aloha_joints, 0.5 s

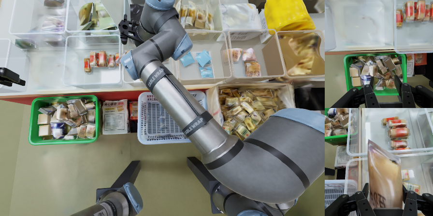R joints -57 -138 -53 -67 109 -51, 737 131 174, 0 39 -92, 100 -6 -2, 66. L joints -53 -110 -76 -84 90 37, 588 585 272, 0 0 -100, 0 -100 0, 47. Camera 381 37 728, 17 -4 -98, -6 -100 3
[-0.922, -1.927, -1.321, -1.464, 1.571, 0.644, 0.54, -0.988, -2.402, -0.922, -1.161, 1.900, -0.888, 0.75]

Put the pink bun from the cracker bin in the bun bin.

[-0.922, -1.927, -1.321, -1.464, 1.571, 0.644, 0.53, -1.213, -2.301, -1.038, -1.332, 1.920, -1.367, 0.75]
